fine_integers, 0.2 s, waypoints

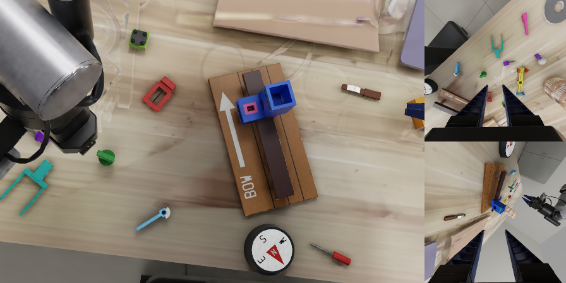R 327 -140 153, 9 88 -46, -40 45 80, 50. L 244 353 154, -11 7 -99, 59 80 -1, 36. Camera 126 220 847, 17 -10 -98, 9 -99 12
32684,-14027,15350,-4414,24267,14408,4998,24396,35323,15427,-9436,-28628,-479,3564

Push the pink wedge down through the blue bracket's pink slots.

32696,-14018,15353,-4405,24264,14406,5122,24383,35364,15432,-9410,-28625,-464,3478
